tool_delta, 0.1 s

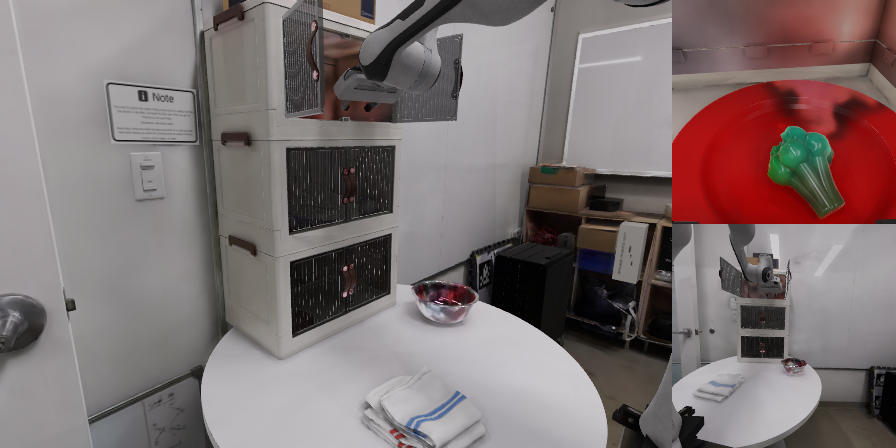R 58 -86 1028, -47 62 62, 80 0 60, 69. Camera 532, 0 23 97, 100 1 0

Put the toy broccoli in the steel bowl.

R513509530492498506507
